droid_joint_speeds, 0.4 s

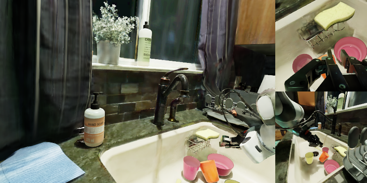R joints 1 10 0 -164 -154 132 9, 413 -63 -25, 73 -33 -59, -52 -83 -18, 23. Camera 130 603 291, 82 -55 -18, -54 -84 9

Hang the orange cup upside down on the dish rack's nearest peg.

[0.12, 0.25, -0.01, 0.28, 0.49, 0.34, -0.79, 0.09]
